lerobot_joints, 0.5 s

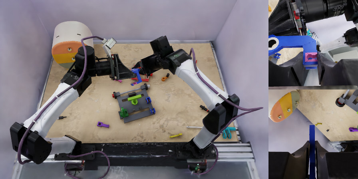R joints 34 96 97 -51 -11 95, 335 -3 276, 41 51 -76, -70 -35 -62, 10. L joints -27 74 68 -8 47 -42, 256 18 349, 25 -95 -16, -55 -28 78, 25. Camera -162 13 966, 49 -1 -87, -1 -100 0
{"right_j1.pos": 33.7, "right_j2.pos": 95.7, "right_j3.pos": 96.8, "right_j4.pos": -50.9, "right_j5.pos": -11.1, "right_j6.pos": 95.3, "right_grip.pos": 11, "left_j1.pos": -26.8, "left_j2.pos": 73.5, "left_j3.pos": 67.6, "left_j4.pos": -7.7, "left_j5.pos": 47.4, "left_j6.pos": -42.1, "left_grip.pos": 28}

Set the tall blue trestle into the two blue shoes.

{"right_j1.pos": 33.8, "right_j2.pos": 95.7, "right_j3.pos": 96.8, "right_j4.pos": -51.0, "right_j5.pos": -11.0, "right_j6.pos": 95.4, "right_grip.pos": 0, "left_j1.pos": -26.8, "left_j2.pos": 73.4, "left_j3.pos": 67.6, "left_j4.pos": -7.4, "left_j5.pos": 47.4, "left_j6.pos": -42.1, "left_grip.pos": 43}
